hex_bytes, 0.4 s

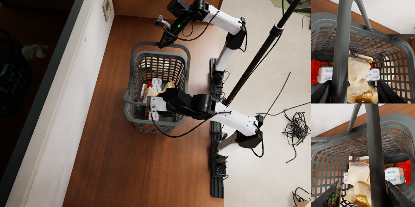R 43 854 783, -64 67 -38, 11 57 82, 43. L 20 848 457, -58 64 49, 7 -57 82, 43. Camera 1235, 2 88 47, 100 -2 0

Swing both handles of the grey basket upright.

73346E9279777F190BACF738B8792C6927FB6DFAB8
